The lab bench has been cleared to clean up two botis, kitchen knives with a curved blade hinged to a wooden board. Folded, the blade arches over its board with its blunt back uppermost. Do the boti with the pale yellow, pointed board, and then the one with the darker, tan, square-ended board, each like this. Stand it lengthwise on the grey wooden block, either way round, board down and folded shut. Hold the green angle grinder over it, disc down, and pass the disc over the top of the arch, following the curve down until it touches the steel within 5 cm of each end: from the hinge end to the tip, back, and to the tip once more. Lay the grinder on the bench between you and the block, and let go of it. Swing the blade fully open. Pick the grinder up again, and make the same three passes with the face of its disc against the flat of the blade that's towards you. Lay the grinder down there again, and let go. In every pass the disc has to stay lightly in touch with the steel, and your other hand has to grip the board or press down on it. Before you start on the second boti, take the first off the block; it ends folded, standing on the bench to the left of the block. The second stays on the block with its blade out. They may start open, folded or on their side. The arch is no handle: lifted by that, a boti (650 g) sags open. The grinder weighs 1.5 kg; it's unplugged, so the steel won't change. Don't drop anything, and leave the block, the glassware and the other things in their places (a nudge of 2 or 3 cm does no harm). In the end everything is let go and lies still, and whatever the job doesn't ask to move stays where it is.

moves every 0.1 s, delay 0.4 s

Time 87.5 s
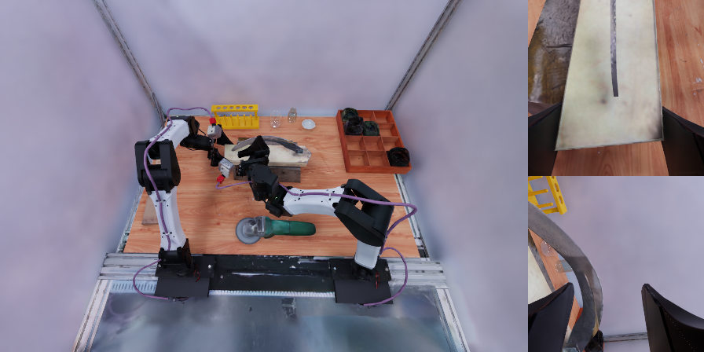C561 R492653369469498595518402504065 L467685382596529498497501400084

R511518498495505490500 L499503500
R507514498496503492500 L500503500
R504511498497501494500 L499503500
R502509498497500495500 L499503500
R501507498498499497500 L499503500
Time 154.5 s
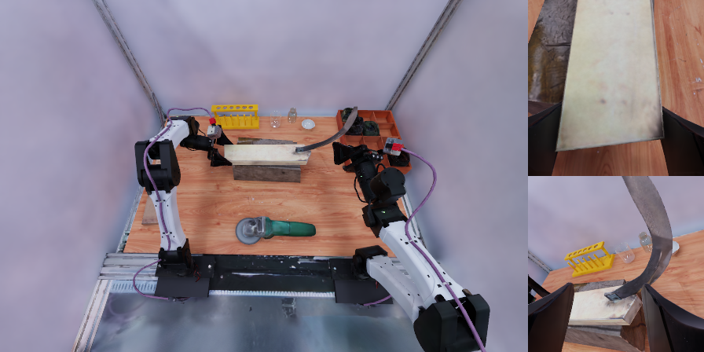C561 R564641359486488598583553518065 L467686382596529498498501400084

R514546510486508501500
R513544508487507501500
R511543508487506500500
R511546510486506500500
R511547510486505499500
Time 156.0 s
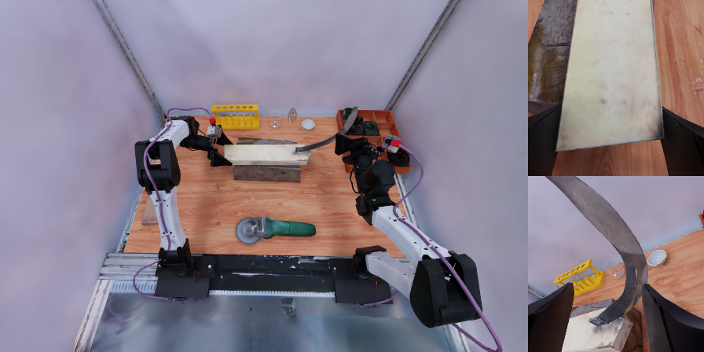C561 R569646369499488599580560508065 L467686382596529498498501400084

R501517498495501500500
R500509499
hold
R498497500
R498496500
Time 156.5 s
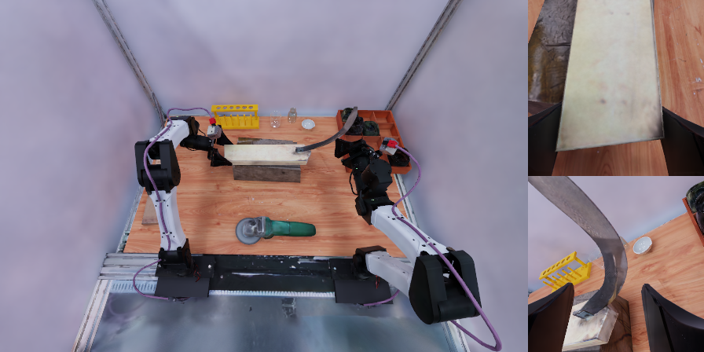C561 R571653369502497600580560500065 L467686382596529498498501400084

R498496500
R499496500
R499496500
R499496500
R499496500
R500496500
R500497500
R500498500
hold
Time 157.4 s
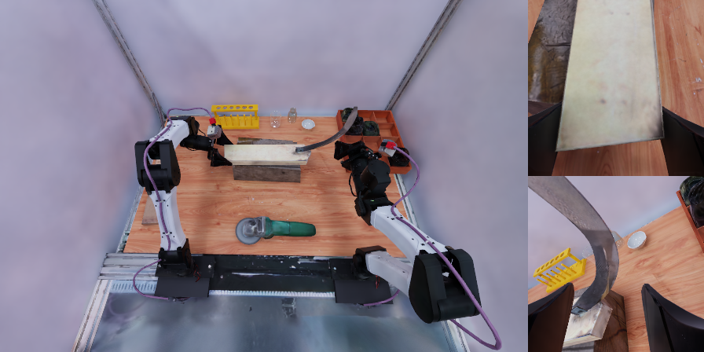C561 R571656369503500600580560498065 L467686382596529498498501400084

hold
hold
hold
R498498514
R496497528
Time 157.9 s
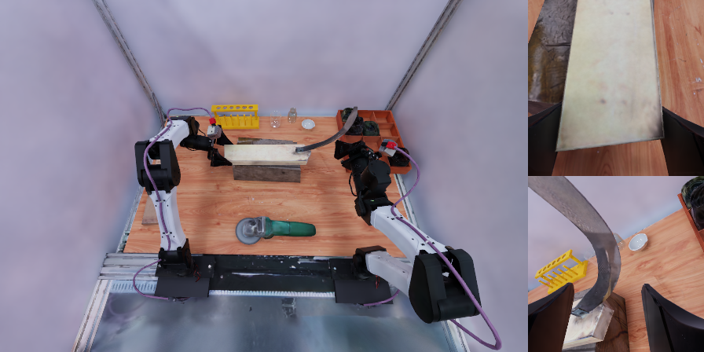C561 R571655369503498600580560499065 L467686382596529498498501400084

R496495538
R496486541503499500500
R498477536506499500500
R498476532507499500500
R500480525506499500500
R500483520505499500500
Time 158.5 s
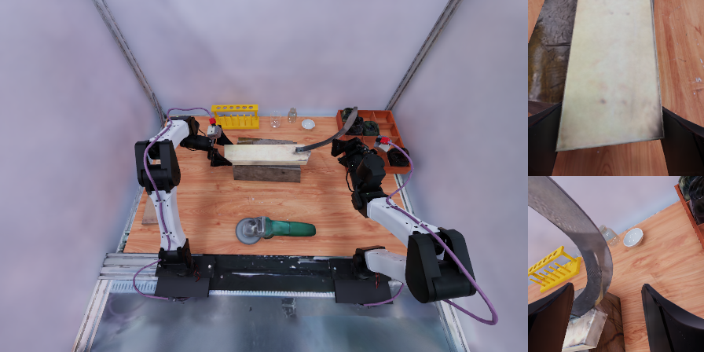C561 R570659376503504600580559495065 L467686382596529498498501400084

R497482513504498498500
R495479509504498495500
R487470506503497488500
R479466504502497480500
R471462502501496474500
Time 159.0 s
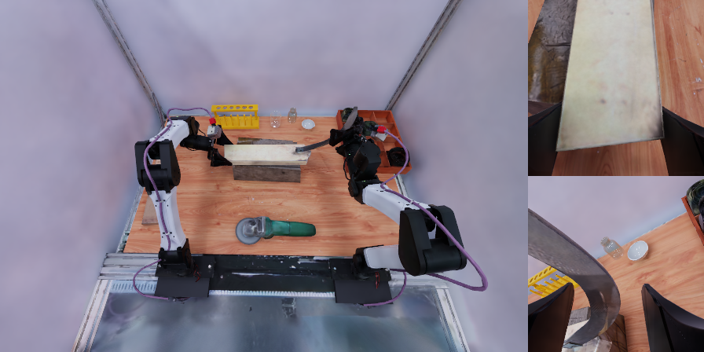C561 R570657385503501600580560496065 L467686382596529498498501400084

R468460500501497470500
R468462499502497468500
R460455498504494469500
R452452498506491469500
R447454498506490470500
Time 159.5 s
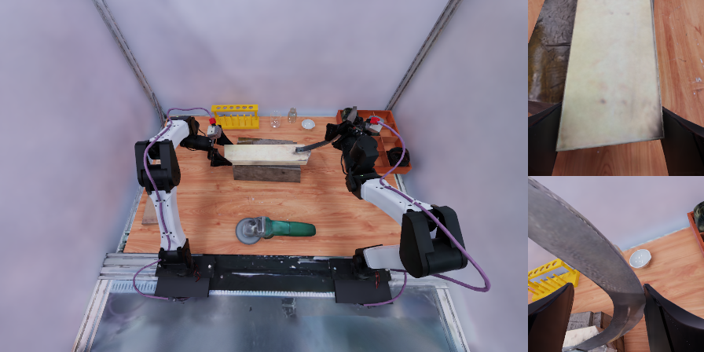C561 R566652387502501600589546498065 L467686382596529498498501400084

R446459498506490470500
R447467499505491469500
R448474500504492469500
R447478500504492469500
R445482500504492469480
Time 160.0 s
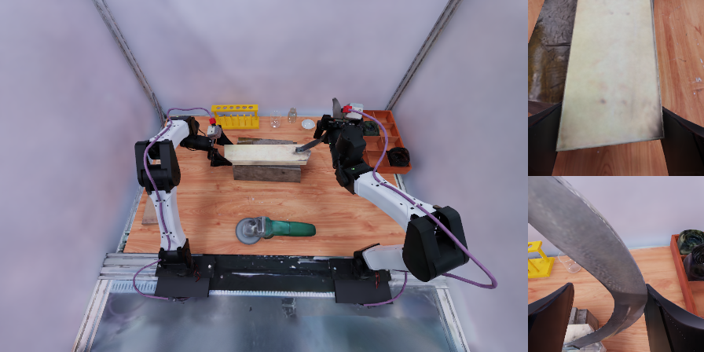C561 R555643386501501600599511499065 L467686382596529498498501400084

R444486500504492469480
R443492500503491469485
R443499500502491469500
R445505500501491469500
R446508501500492468500
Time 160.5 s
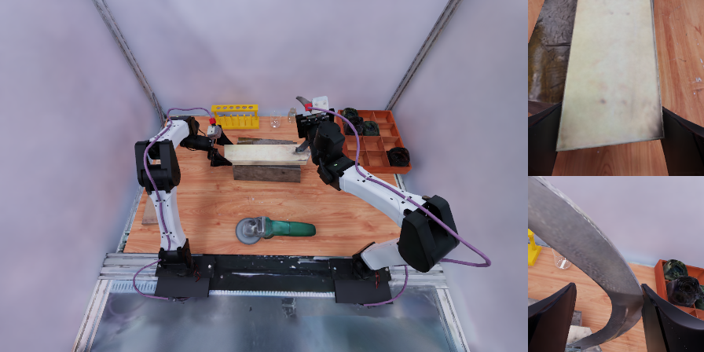C561 R540637386497499600597475503054 L467686382596529498498501400084

R447513501500492468500
R449516501500492468500
R452520500500492467500
R454522500500493467500
R456526501500493467500
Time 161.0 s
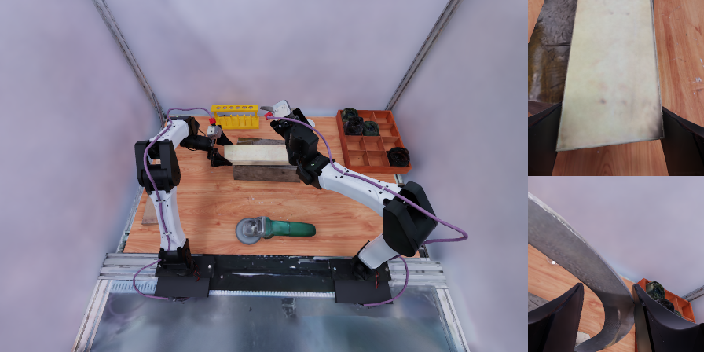C561 R523637386491499600582443507046 L467686382596529498498501400084

R457529501500493467500
R460531501501493468500
R463533501501493468500
R467535502502493468500
R469536502502493468500
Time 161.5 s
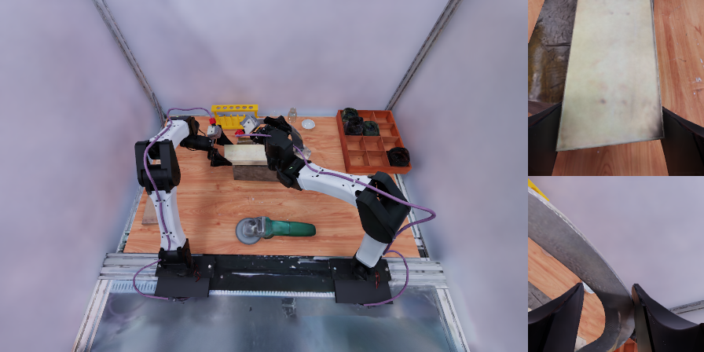C561 R509644387485502599556418510046 L467686382596529498498501400084

R473537502502494468500
R475537502502494469500
R479534502502495473500
R482530502503495476500
R485525502503496480500
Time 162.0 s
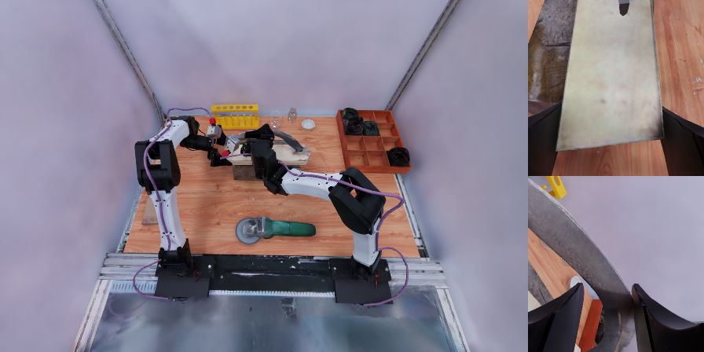C561 R498656387479506598524403511046 L467686382596529498498501400084

R487523502503497482500
R487526501501497483500
R487529501499497483500
R489521499496496491517
R492512498493496499517
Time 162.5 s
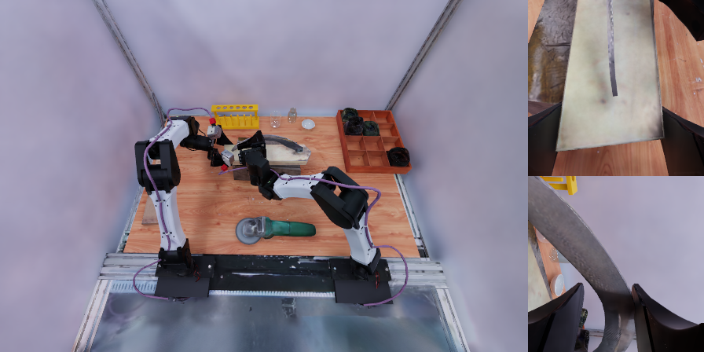C561 R494665388478506597497400506046 L467686382596529498498501400084

R494504496491497505513
R497491495492498511500
R500489485493498509500
R503488475495498507500
R505488462497498505500
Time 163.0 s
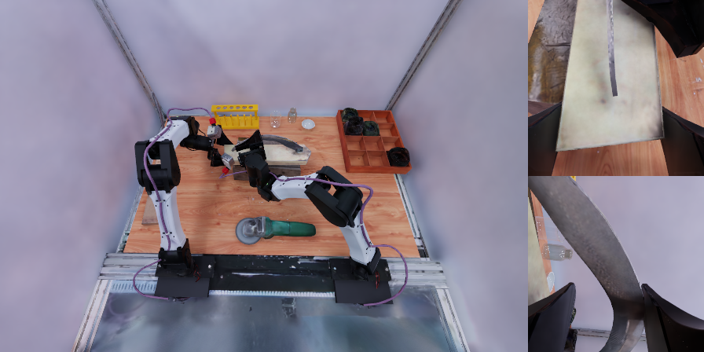C561 R493667388479506598489401503062 L467686382596529498498501400084

R507488454498499503500
R506488461
R513488464497501505500
R520488467495502508500
R533490468489503513525
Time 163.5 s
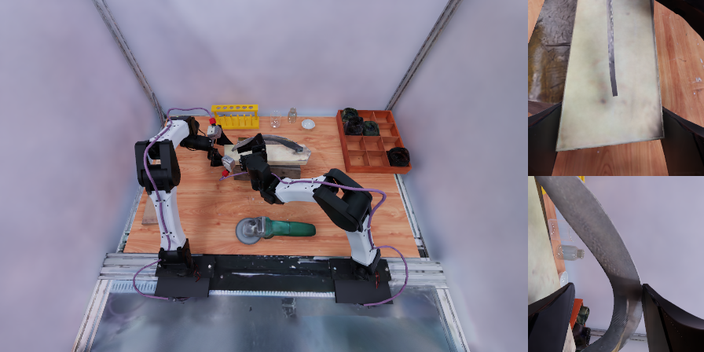C561 R494667382476510597496401509063 L467686382596529498498501400084

R538489469485504517525
R528492478487503515519
R529499479485503515500
R531509478482502514500
R527515481483501509500
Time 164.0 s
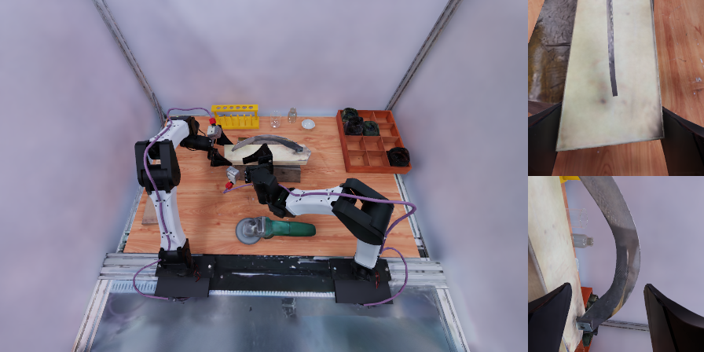C561 R500664368475514596502401515078 L467686382596529498498501400084

R530510479482500512500
R532507479481501515500
R528511482483501511500
R532510480482501513500
R532512477480500514500
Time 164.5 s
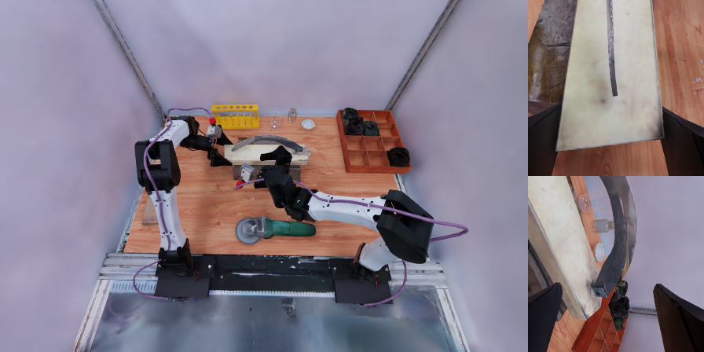C561 R511661360474522594522407528087 L467686382596529498498501400084

R528516480482500510500
R531512478481500512500
R531512475480500514500
R526516478482499510500
R530514475480500512500
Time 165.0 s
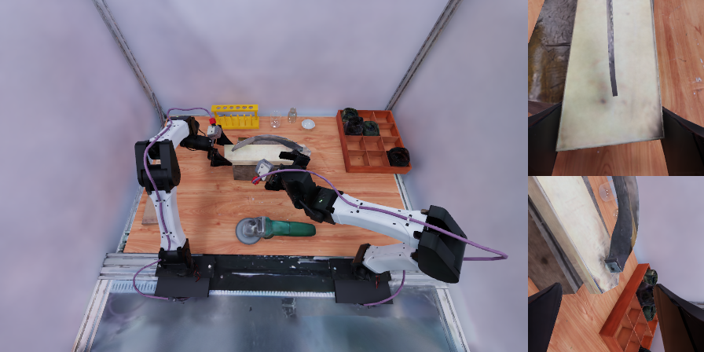C561 R522660354470532590539418542087 L467686382596529498498501400084

R529514473479499513500
R524517477481499509500
R528515474480499511500
R528515471478497513500
R522517474480497510500
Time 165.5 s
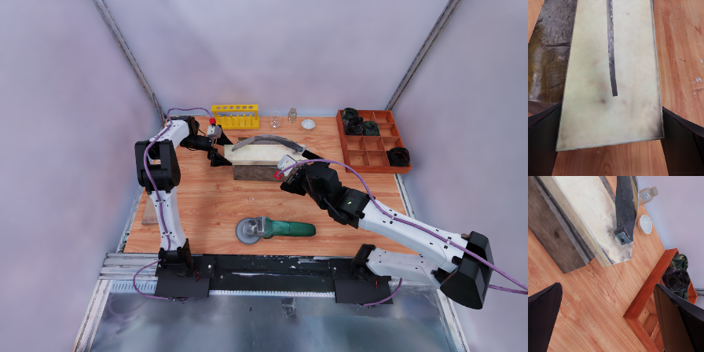C561 R533659348465540585553434553087 L467686382596529498498501400084

R527514472479498513500
R524515467478496514500
R517515472480495512500
R519511471481496513500
R511510470481493513500
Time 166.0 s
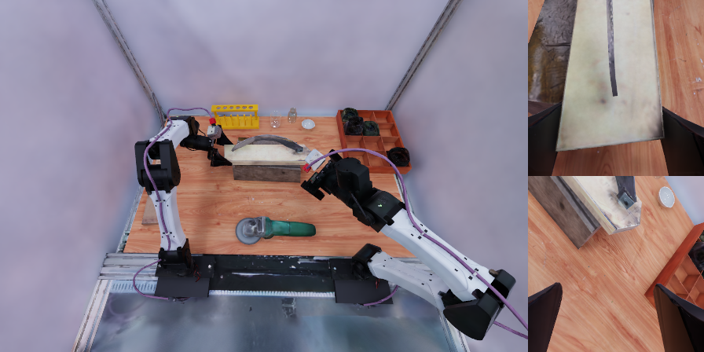C561 R546658342461547579565452560087 L467686382596529498498501400084

R512508471481494514500
R508503476486495510500
R501497477490492510500
R498493480492491509500
R501492482493492509500
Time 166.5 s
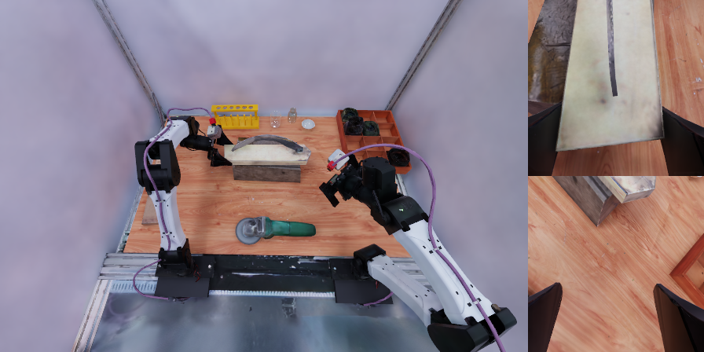C561 R557662336456554571572474565087 L467686382596529498498501400084

R502492485494494508500
R498492485495493507500
R498493485495493506500
R499492486495494506500
R500492486495494506500
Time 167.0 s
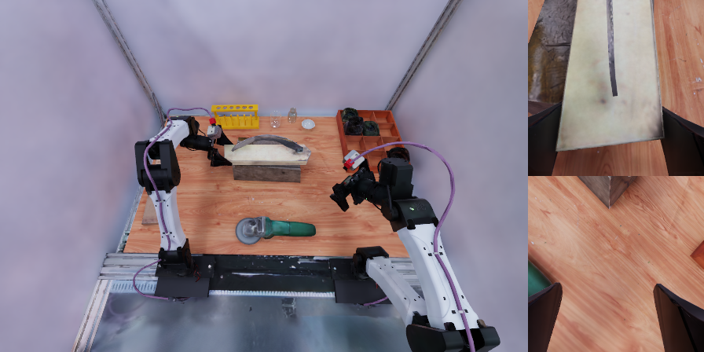C561 R562663331451557565575489566087 L467686382596529498498501400084

R497493488496494506500
R494494489497494505500
R492493491498494504500
R492493492498494503500
R493493493499495503500
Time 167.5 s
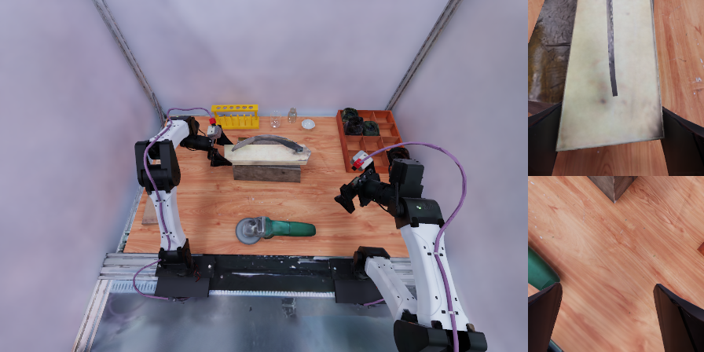C561 R565663328447558563575496566087 L467686382596529498498501400084

R494492494499496503500
R495493495499497503500
R497496496
R498499498
R499501499
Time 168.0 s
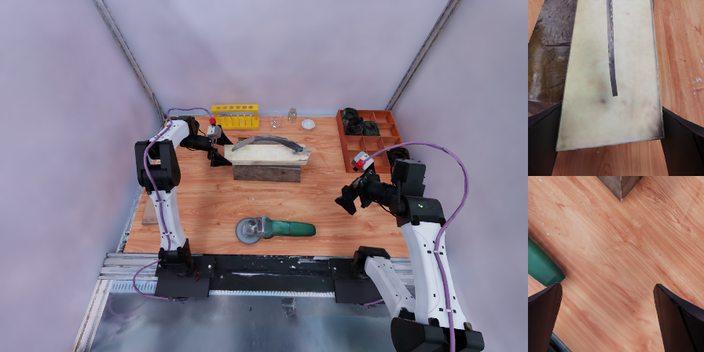C561 R564663327445558560573498569087 L467686382596529498498501400084

hold
hold
hold
hold
L503484497496498495514
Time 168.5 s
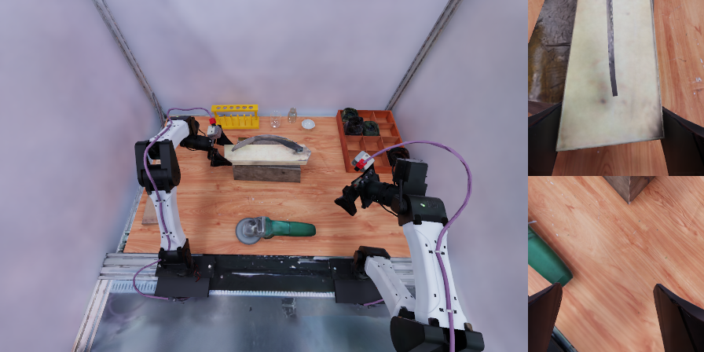C561 R563661326442557558571501570087 L467686382596529498498501400084

L506469494493497489500
L506469494493497489500
L507469494493497489500
L507456494492496489500
L507443493492496489500
L507429493492496489500
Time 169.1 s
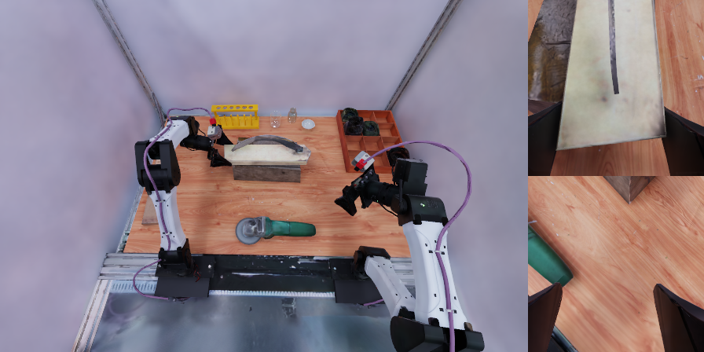C561 R563661326442557558571501570087 L466686382595530498497502400087

L507419491492496489500
L507426490493496488500
L511433485496497489500
L515439482499498490500
L523446479504499491500
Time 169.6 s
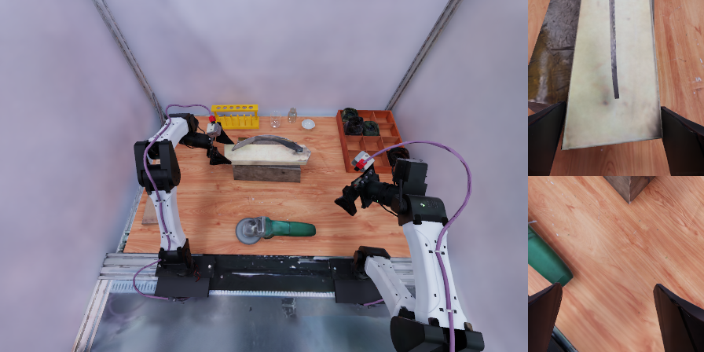C561 R563661326442557558571501570087 L466682383595531498497502400087

L528454477507499491500
L528463478507499491500
L524467486508499491500
L519471493508498492500
L516474493506499492500
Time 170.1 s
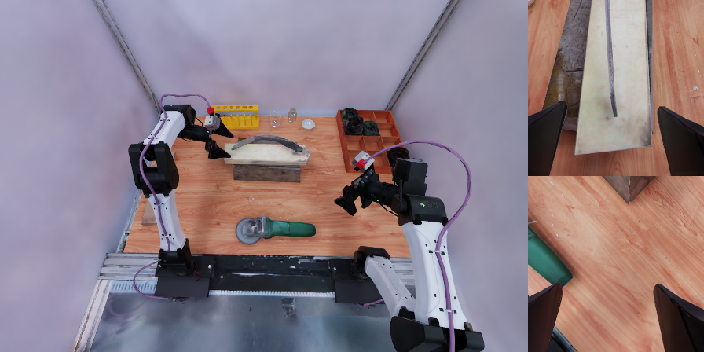C561 R563661326442557558571501570087 L468672382595531499496509400087

L516475490504499492500
L513471489502500491500
L513473488502500492500
L513473488503500492500
L513475487502501493500
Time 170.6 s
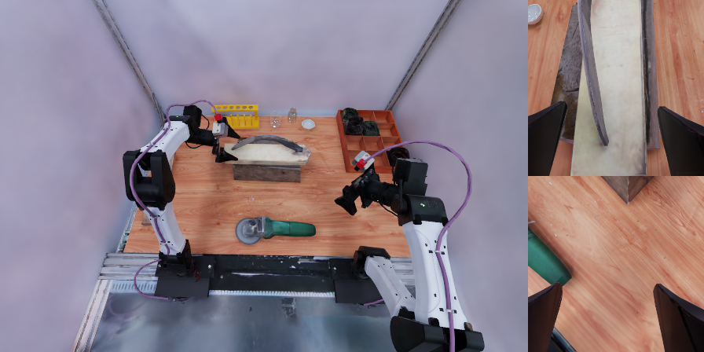C561 R563661326442557559571500570087 L475671380595532504496523403087

L511474486500501492500
L509472487498502492500
L506473485496502492500
L506473483494502492500
L506473482494502491500
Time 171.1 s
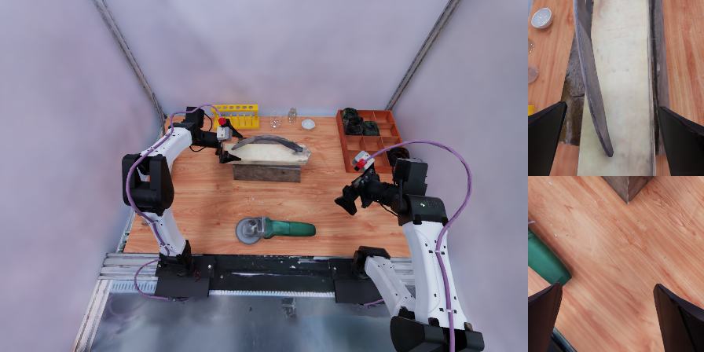C561 R563661326442557559571500570087 L477672380594533509498532405087

L507473482494502491500
L507474483495503491500
L507479485495503492500
L507488489495504493500
L505496492495503495500
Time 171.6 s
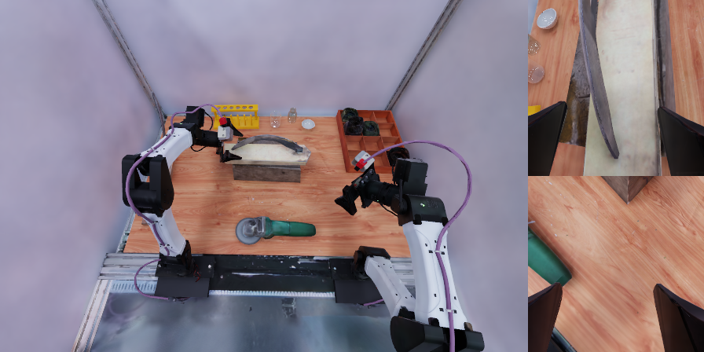C561 R563661326442557559571500570087 L478671381594533510499534406087

L503499494496502496500
L502501497498501498500
L501502499
L500504500
L500504501
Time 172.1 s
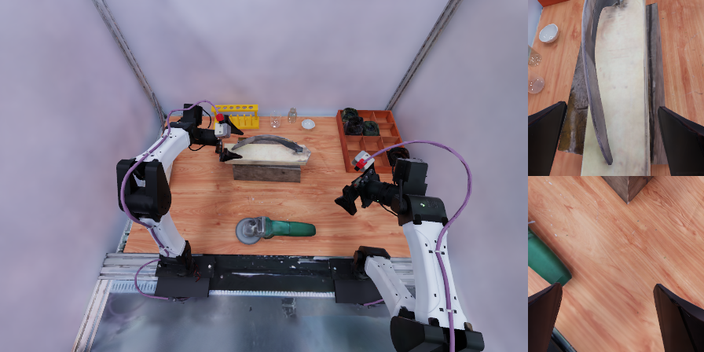C561 R563661326442557559571500570087 L479664378596528508499531405087

L499504501
L499503502
L499502502
L499502502
L499502502
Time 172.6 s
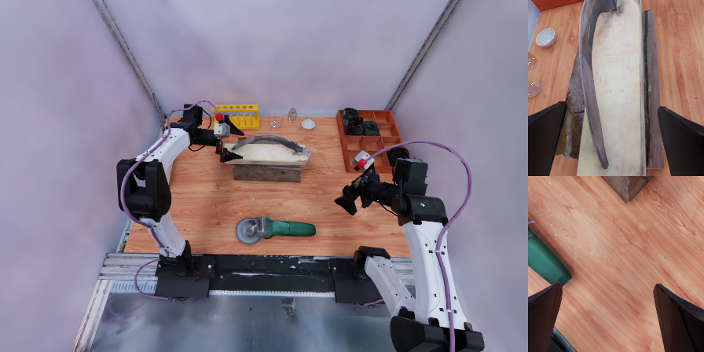C561 R563661326442557559571500570087 L479664377596526507499529404087

L500502502
L499502502
L499502502
L500502502
L500502502
L498511503
L498521504500501500500
L497529504
L497533506
L497530504
L498524504
L499517505
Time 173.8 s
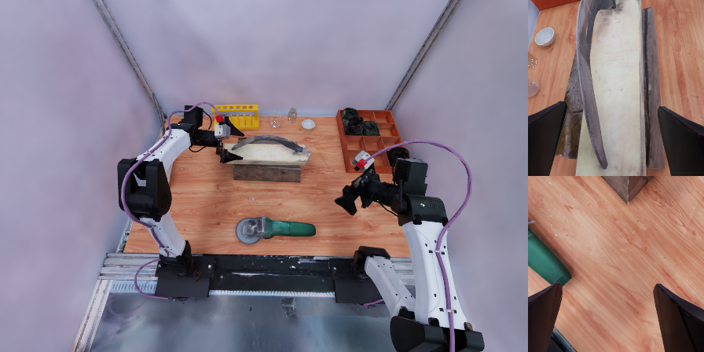C561 R563661326442557559571500570087 L480667377596526507498530404087

L499512507
L499507510
L499504511
L499501513
L499497516
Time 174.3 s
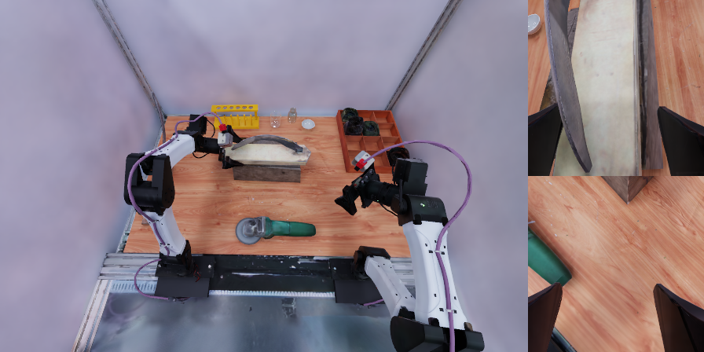C561 R563661326442557559571500570087 L480677377596527505497528404087

L500493516498500499500
L501494514494500499500
L501497510488500499500
L501500505484500499500
L501500506483500499500
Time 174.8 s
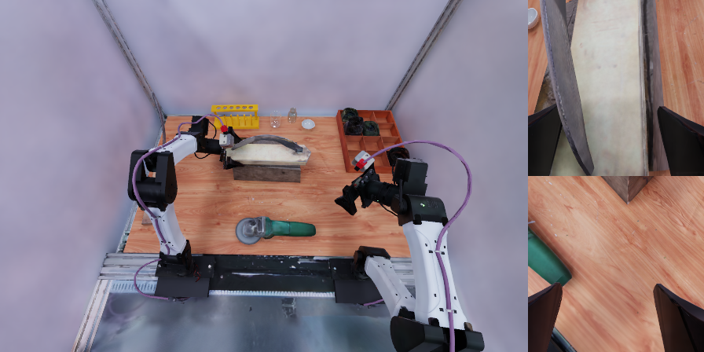C561 R563661326442557559571500570087 L480681380596527505497527404087

L502500506483500499500
L503500504486500499500
L504500502489500499500
L504500500494500499500
L505500499496500499500
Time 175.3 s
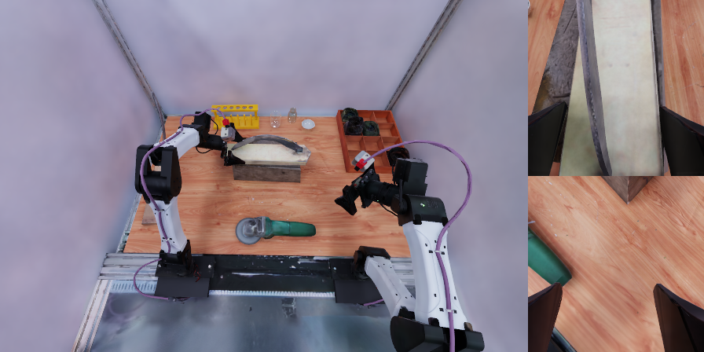C561 R563661326442557559571500570087 L480682383596528501497514401088

L505499499497500499500
L504501499497500499500
L503503499497500499500
L502505499497500499500
L502507499497500499500
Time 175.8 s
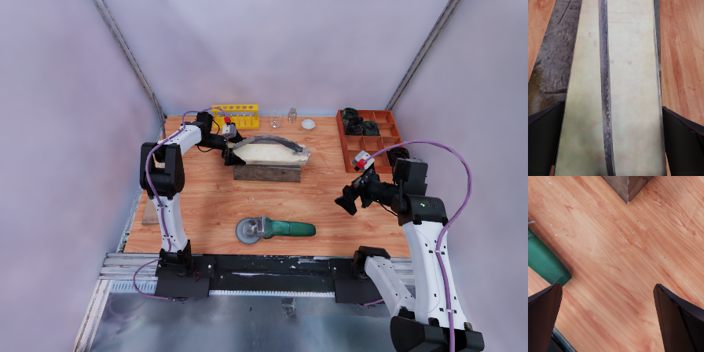C561 R563661326442557559571500570087 L481684383596528498497504400088

L502507499497500499500
L502506499497500499500
L502504499
L501504499
L501504499
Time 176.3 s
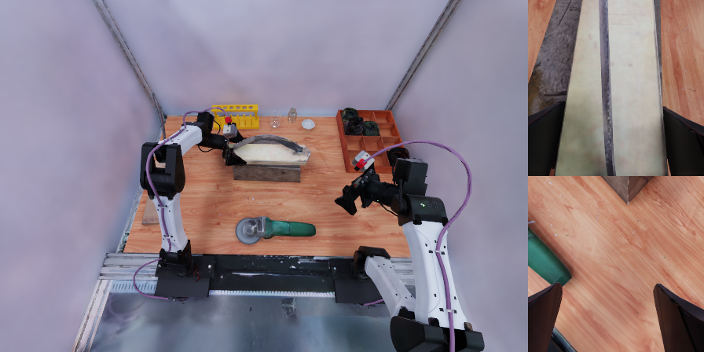C561 R563661326442557559571500570087 L481684383596528498497504400088

L502504498
L501504499
L501504498
L501503499
L501503498
L501503498499500499460
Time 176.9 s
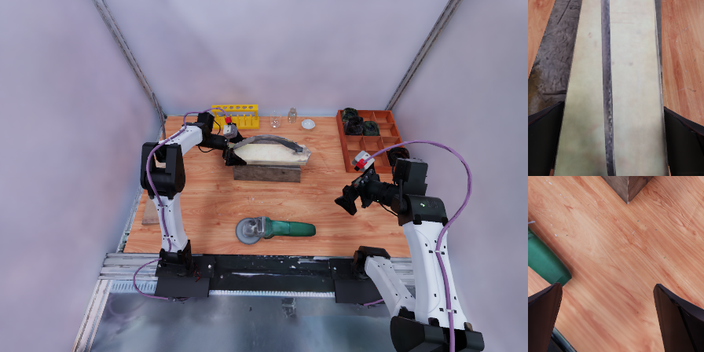C561 R563661326442557559571500570087 L482685383596528498497503400088

L501503498499500499460
L501503500500500499460
L501503499500501500460
L501503499501501500460
L503491500502501497490
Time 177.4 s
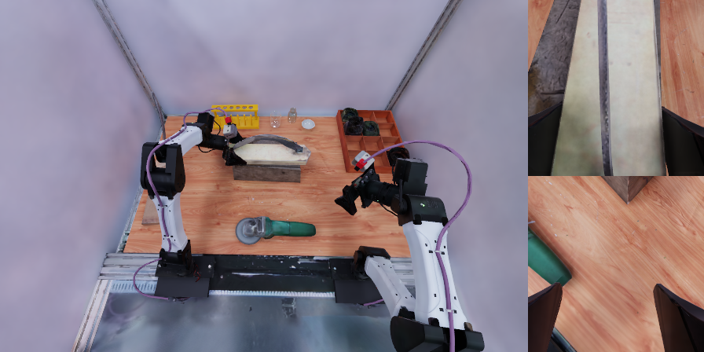C561 R563661326442557559571500570087 L482685383596528498498501400084

L505480500503502494490
L507460499505503492490
L508440499506504489490
L508421497508504487490
L508422498508504487490
L508426498509504486490
L508410497511504484490
L508412497512504484490
